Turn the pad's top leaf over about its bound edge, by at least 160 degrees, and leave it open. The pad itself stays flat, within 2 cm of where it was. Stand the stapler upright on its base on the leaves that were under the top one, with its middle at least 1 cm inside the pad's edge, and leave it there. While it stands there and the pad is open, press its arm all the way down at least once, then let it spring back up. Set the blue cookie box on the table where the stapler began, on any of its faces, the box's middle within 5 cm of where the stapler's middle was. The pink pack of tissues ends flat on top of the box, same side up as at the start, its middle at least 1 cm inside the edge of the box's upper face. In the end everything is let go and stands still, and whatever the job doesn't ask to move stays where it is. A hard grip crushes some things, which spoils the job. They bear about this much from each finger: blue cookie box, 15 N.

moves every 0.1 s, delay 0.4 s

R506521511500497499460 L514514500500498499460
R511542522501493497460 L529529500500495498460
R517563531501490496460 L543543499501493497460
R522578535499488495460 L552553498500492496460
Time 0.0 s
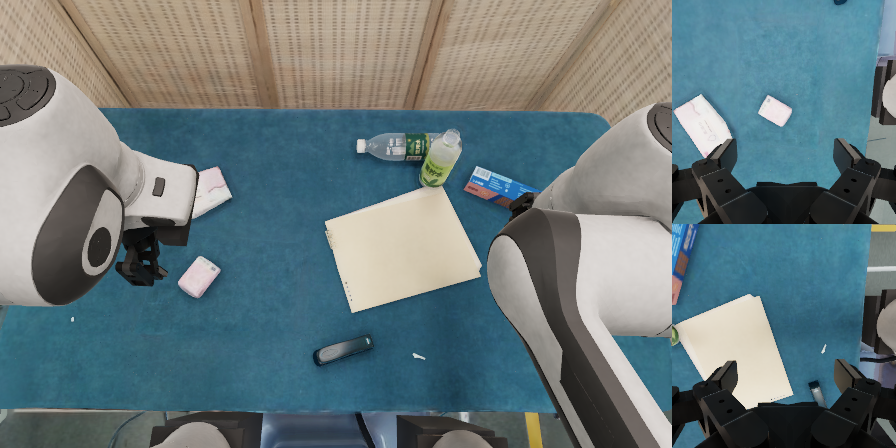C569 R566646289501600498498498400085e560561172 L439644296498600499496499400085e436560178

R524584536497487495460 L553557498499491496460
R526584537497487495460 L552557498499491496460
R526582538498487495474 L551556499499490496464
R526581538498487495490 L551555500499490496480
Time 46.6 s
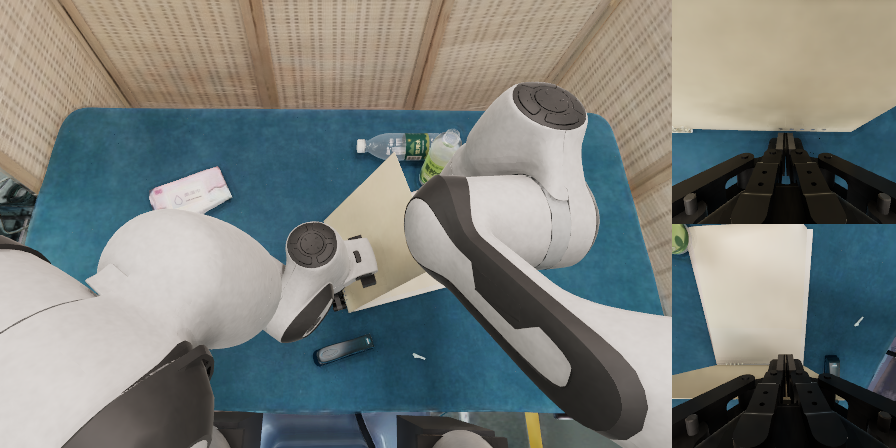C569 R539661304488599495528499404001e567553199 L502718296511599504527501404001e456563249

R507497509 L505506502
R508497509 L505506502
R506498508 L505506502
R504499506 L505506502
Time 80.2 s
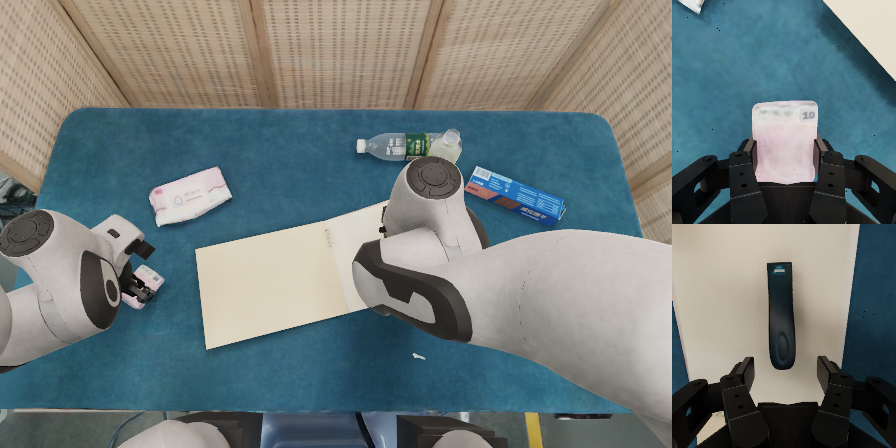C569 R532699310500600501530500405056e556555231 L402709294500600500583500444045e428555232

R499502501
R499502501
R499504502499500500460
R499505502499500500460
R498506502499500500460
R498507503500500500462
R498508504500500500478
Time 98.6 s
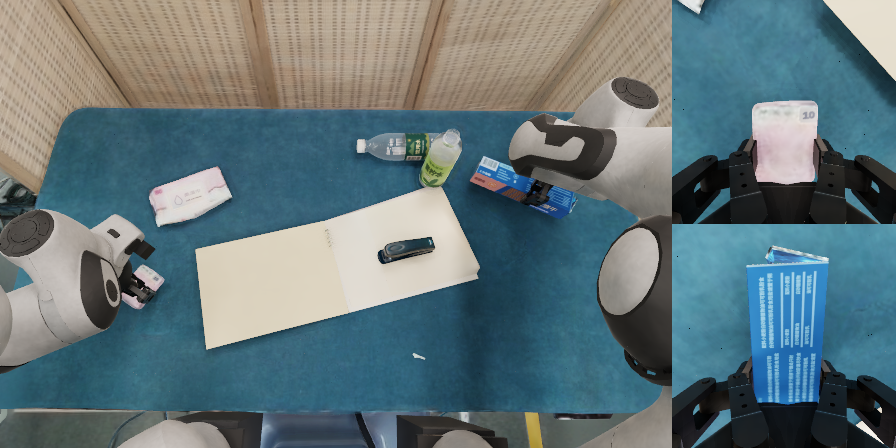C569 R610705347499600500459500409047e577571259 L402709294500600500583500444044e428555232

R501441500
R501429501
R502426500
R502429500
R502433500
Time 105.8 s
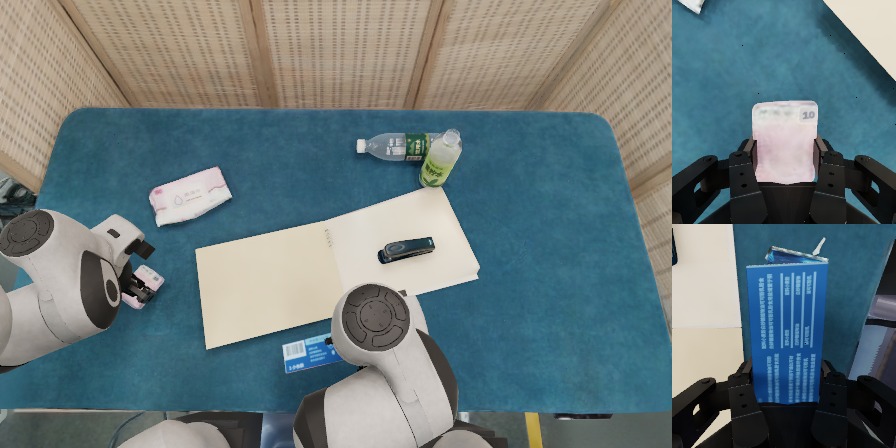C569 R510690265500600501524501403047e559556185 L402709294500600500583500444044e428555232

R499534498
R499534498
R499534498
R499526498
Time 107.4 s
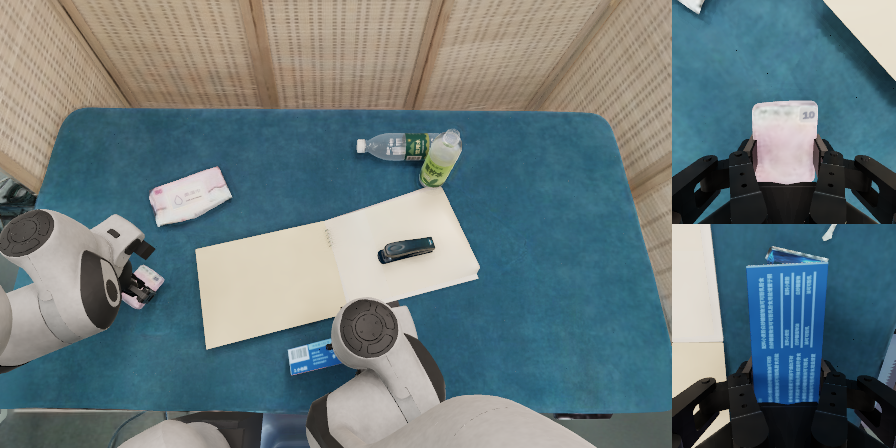C569 R511708264500600501524501403047e548553212 L402709294500600500583500444044e428555232

hold
hold
R501504500
R501510500
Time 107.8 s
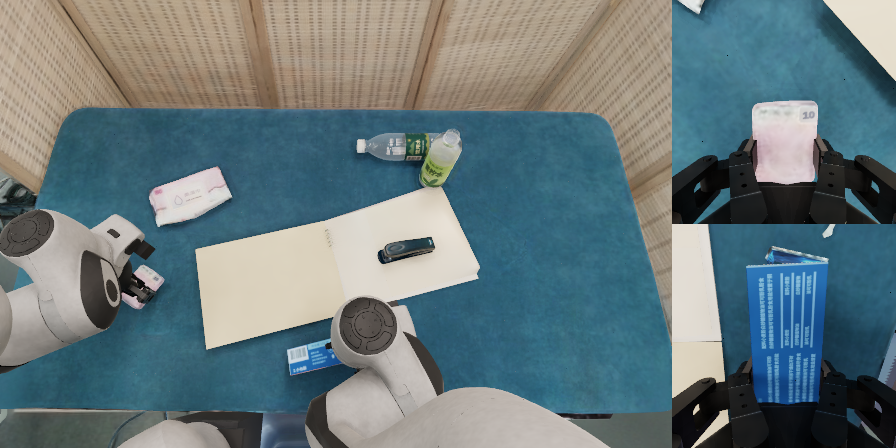C569 R510709264500600500524500403047e548553213 L402709294500600500583500444044e428555232

R501515499
R502519497
R502518496
R502516496498501501500
R501513497
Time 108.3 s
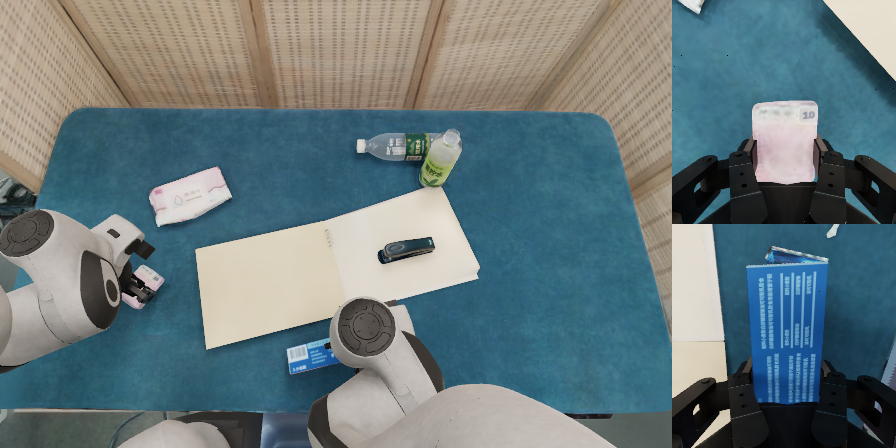C569 R510709265501600501525501403047e548554215 L402709294500600500583500444044e428555232

R501511499
R501507501
R501504502
R500502501
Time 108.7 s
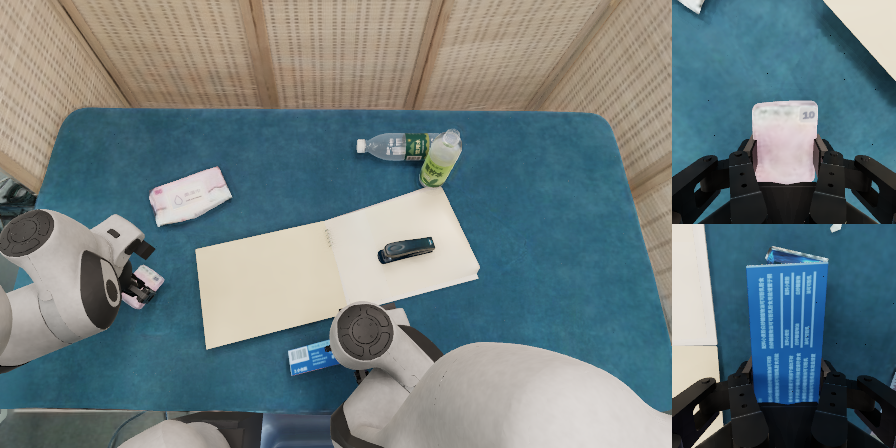C569 R510713264501600502525501403047e548555223 L402709294500600500583500444044e428555232

hold
hold
hold
R501500500500500500521 L507482502
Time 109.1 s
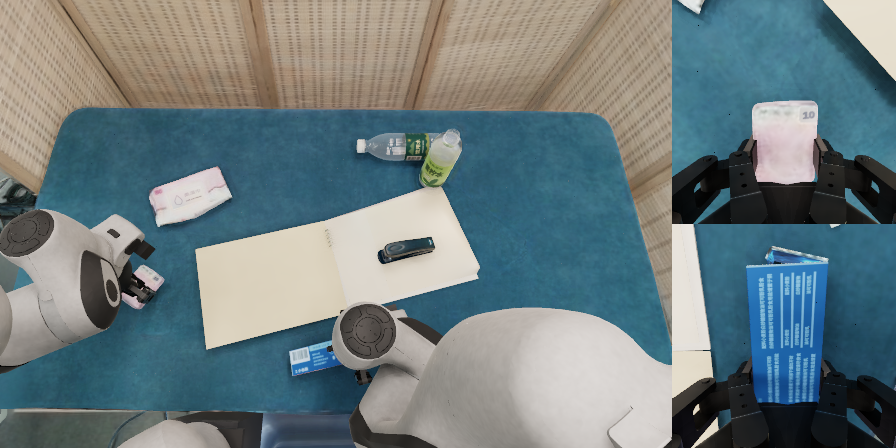C569 R511716264500600500524500403047e549556230 L402709294500600500583500444044e428555232

R501500500500500500521 L514464504
R501500501500500500519 L530455506500502500490
R501500501500500500506 L545449507501505501490
R501482500 L566457506501510501490
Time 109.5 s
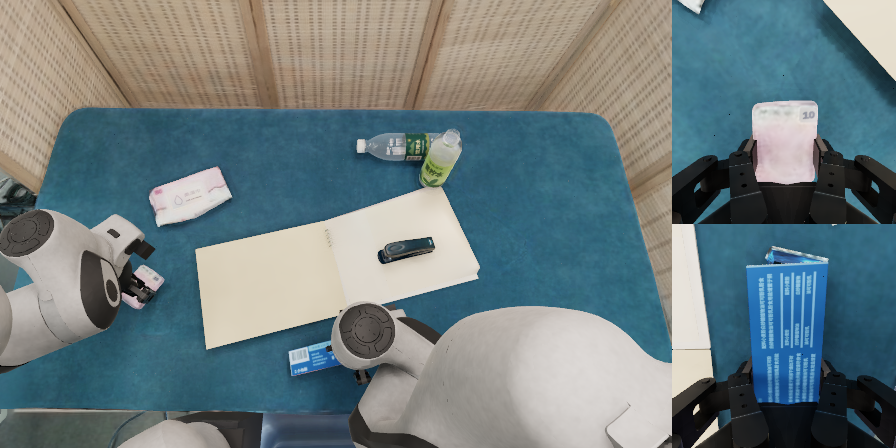C569 R510716264500600500524500403048e549556230 L402709294500600500583500444044e429555232

R500464500 L580469503501512501490
R501446500e503490380 L589481500501513500490
R504428500501497499500e514493354 L591488498501513500490
R512416510502497499500e521497347 L589491495501513499490
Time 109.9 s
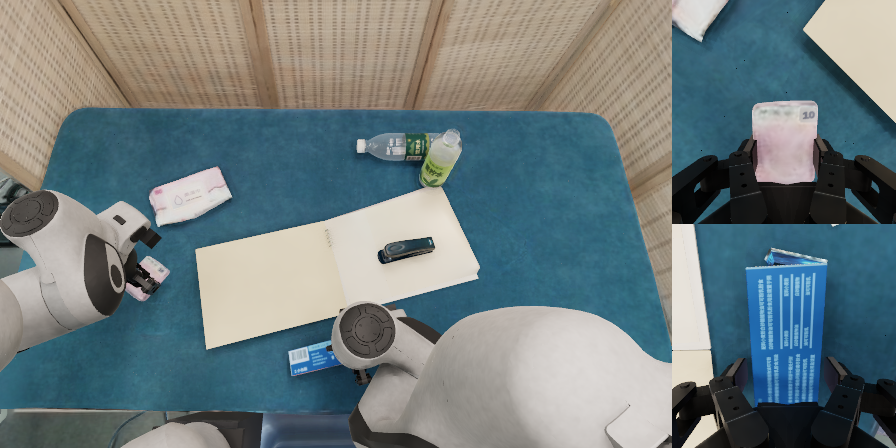C569 R511716264500600500524500403068e549556229 L409701297500600498580499440044e435553226

R519410521504496500500e526504354 L586491493500513499490
R531414536506497501500 L581491487500512499490
R542428545505498501500 L577490483500512499490
R552444544502497501500 L573490475500512499490
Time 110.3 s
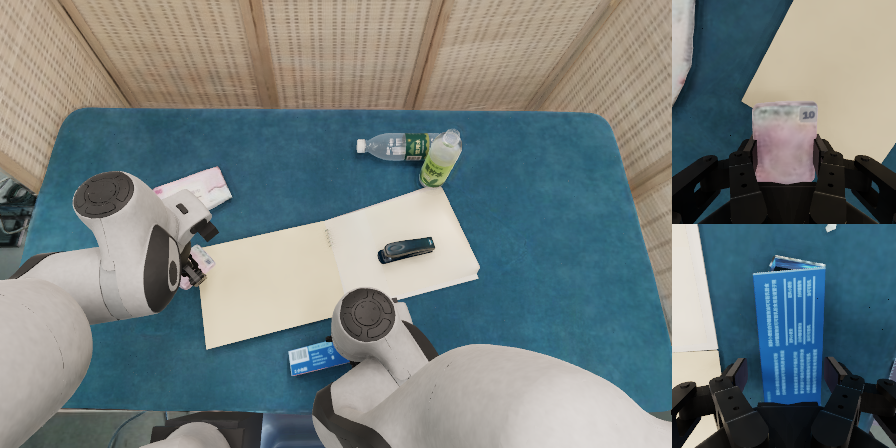C569 R511710265500600496521496402068e548555218 L434695301499600499569500427044e444553218

R557456543500496499500 L569490467500511499490
R564465537499493499500 L564490458501511500490
R568470531498490499500 L560490451501511500490
R573473524498487499500 L555491445501511500490
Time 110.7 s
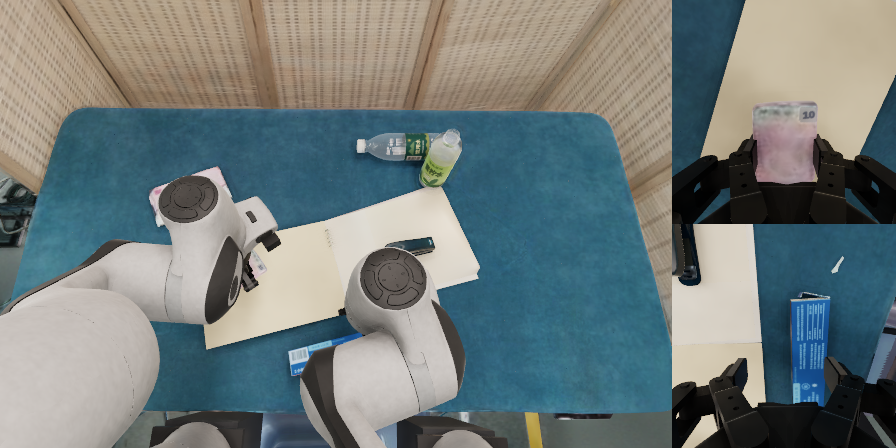C569 R516686276499600501523501403068e554555188 L459695299499600499556500417044e447553216

R577475519499485498500 L551492441501511501490
R578475516499484498500 L548493440502511501490
R578475514499484498500 L547493440502511501490
R577475514499484499500 L542497446502509500490
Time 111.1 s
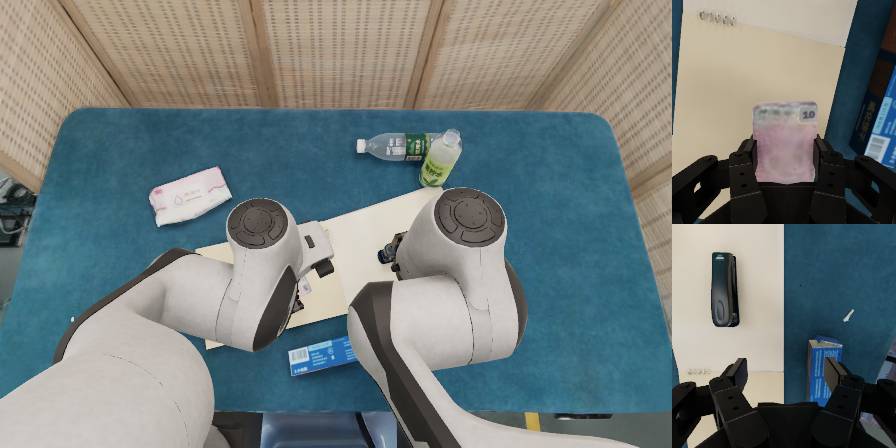C569 R532677287498600501527501404068e555556186 L478695291500600498544498410044e449553212

R576475515499484499500 L536501452502507500490
R553483510499488499500 L521510468501503500490
R529491505498492499500 L510518482
R509498500497494499500 L502516492
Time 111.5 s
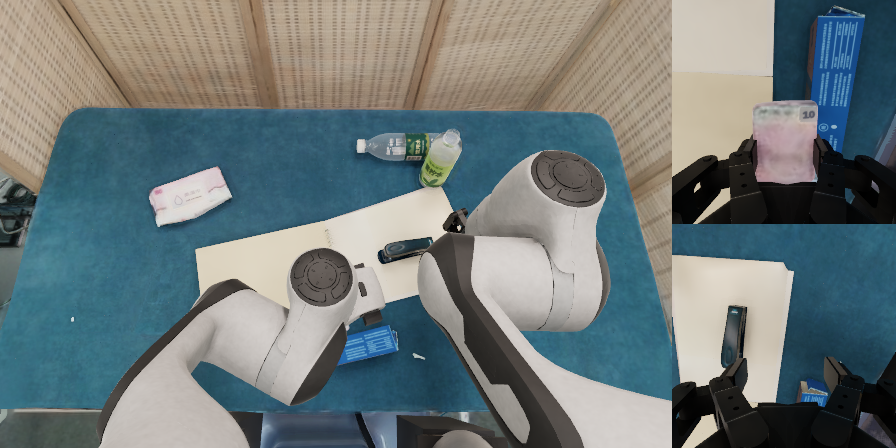C569 R558670296499600501541501409068e556555187 L499694273500600498527498404044e449554203

R500501497496495499500 L498514495
R499501497497496499500 L496510497
R499500497497496499500 L496506498
R500499498498497499500 L496504499
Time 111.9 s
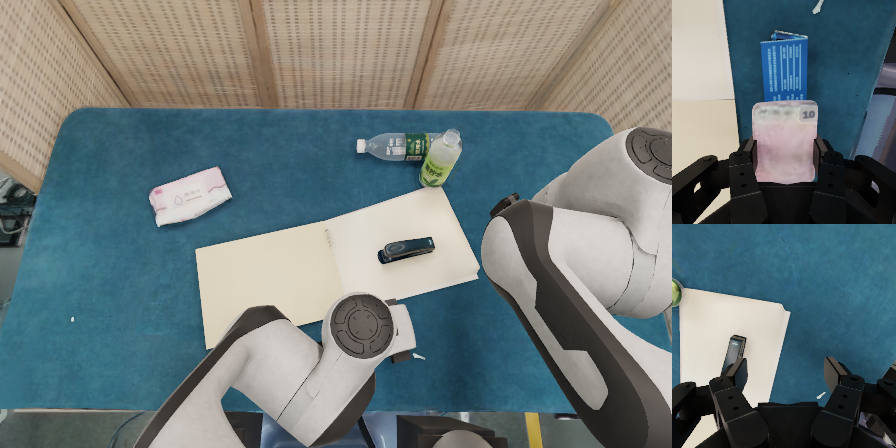C569 R574664299499600503548503412068e557555189 L507695264499600500520501402044e450554200

L496502499
R502499499 L497502499
R503500500 L497502498
R503501500 L498501499
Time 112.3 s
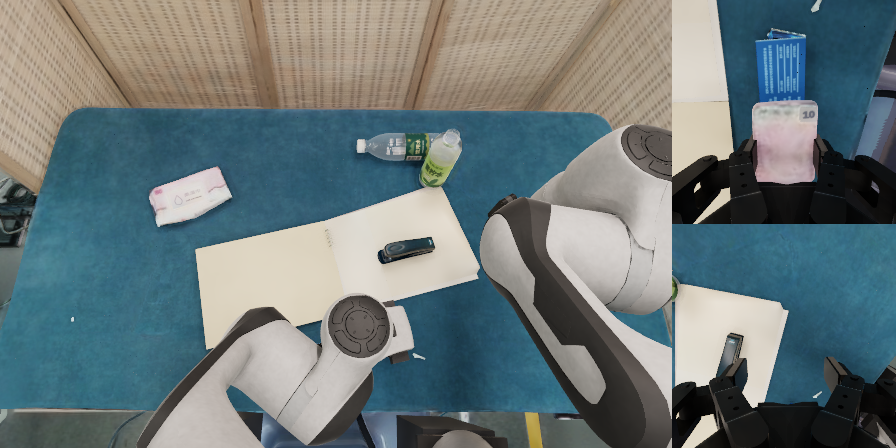C569 R573665299499600501551501414068e557554190 L507698263500600499521499402044e451554204

R502501500
hold
hold
hold
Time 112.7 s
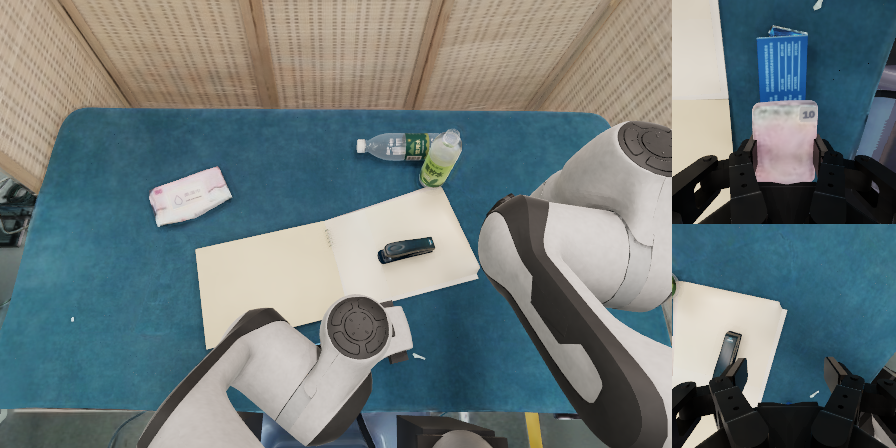C569 R573664299500600500552500415068e556554190 L506699263499600499523499403044e451554204

hold
L500503500
L500508500
L499512500
L499515500
L500516500
L501515500
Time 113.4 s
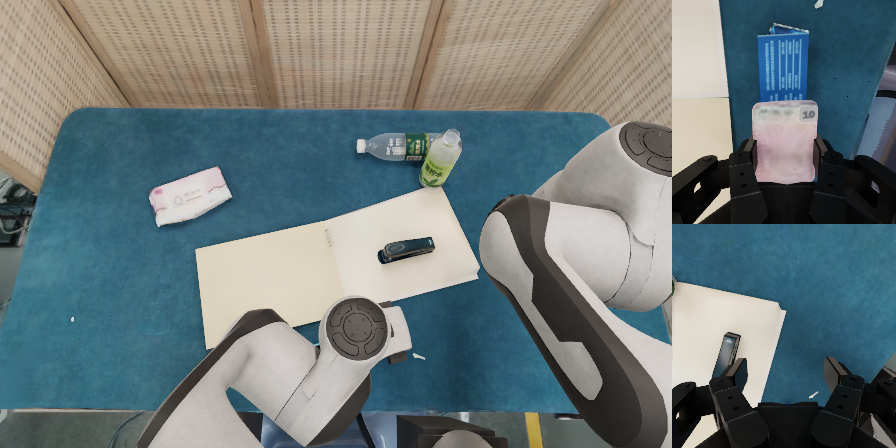C569 R574664299500600500552500414068e556554190 L506699263500600500523500403044e451554205

L501514500
L502513499
L502512499
L502511499
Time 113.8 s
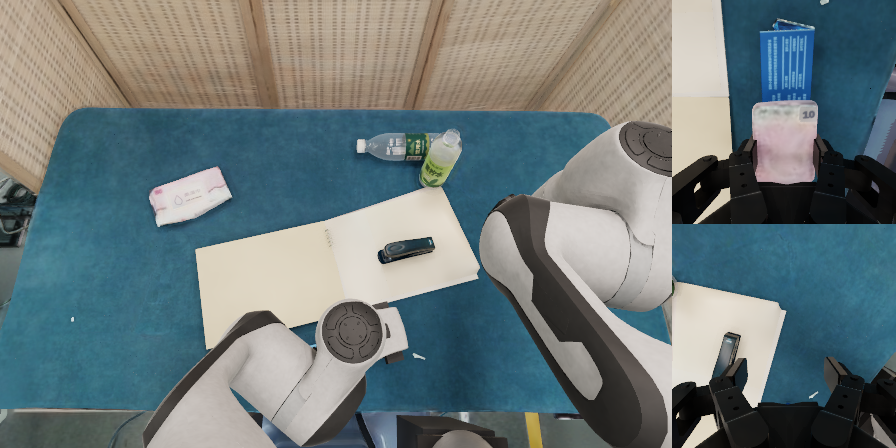C569 R574664299500600500552500414068e556554190 L505702263500600501524501403044e453554208

L501508499
L501506499
L501504499
L501504499
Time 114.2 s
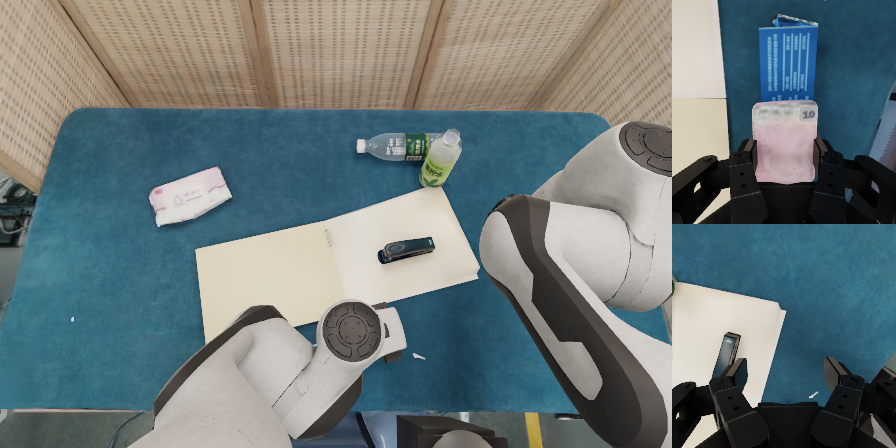C569 R574664299500600500552500414068e556554190 L505705263500600500525500403044e454554214

L501504499
L501504499
L501504499
L501504499
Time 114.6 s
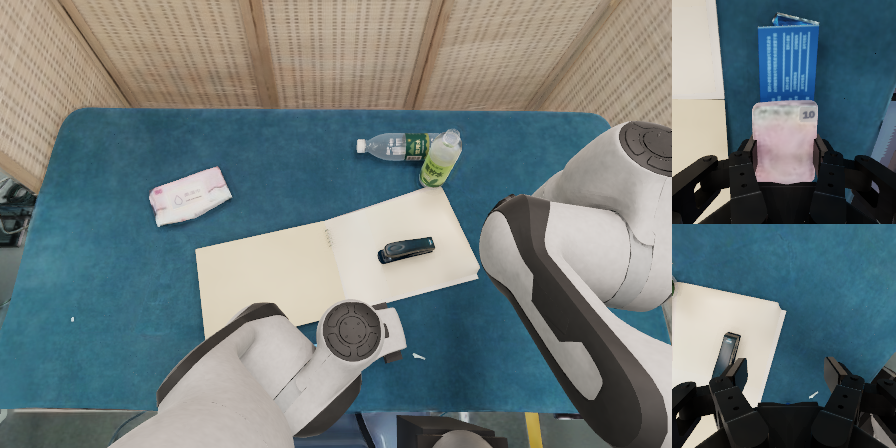C569 R574664299500600500552500414068e556554190 L505706263500600500524500403044e454554216

L501504499
L501503499
L501503499
L501503499
